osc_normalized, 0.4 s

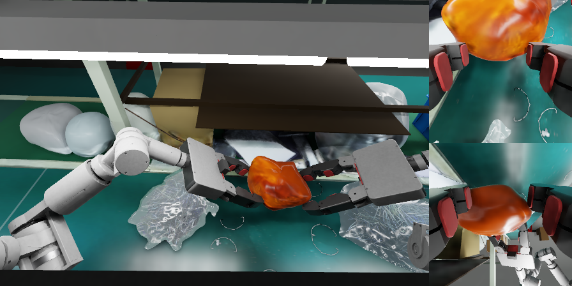R 512 -321 137, 12 71 -70, -98 18 2, 106. L 536 -129 133, 13 -74 -66, -98 -18 1, 106. Base. Head 0 46. Camera 137 1 774, 69 0 -72, 1 -100 0

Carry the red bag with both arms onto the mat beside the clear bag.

[0.002, 0.000, 0.002, 0.000, 0.000, 0.000, -1.00, 0.000, 0.000, 0.000, 0.000, 0.000, 0.000, -1.00, -0.026, 0.120, 0.000, 0.000, 0.000]
